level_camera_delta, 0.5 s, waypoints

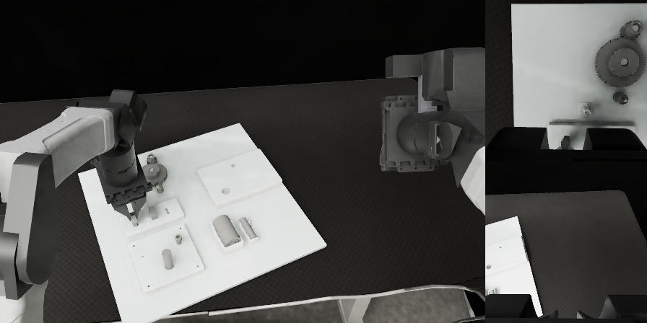R 225 483 468, -5 65 76, 100 1 6, 23. L -208 669 507, -14 96 24, 91 3 42, 7. Camera 711, 0 72 70, 100 0 0

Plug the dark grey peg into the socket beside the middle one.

R500500500500500500499 L501503507500500500493
